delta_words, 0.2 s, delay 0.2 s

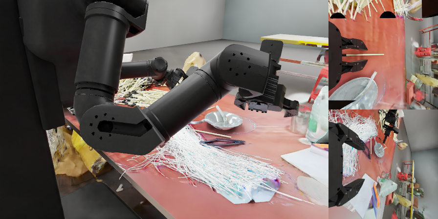R 301 297 687, 33 58 74, 91 3 -42, 108. L 182 495 1188, 48 78 39, 64 0 -77, 38. Camera 528, 0 39 92, 100 0 0

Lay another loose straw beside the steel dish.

L left 22 up 57 near 58 tipaway 2 cw 21 open 6
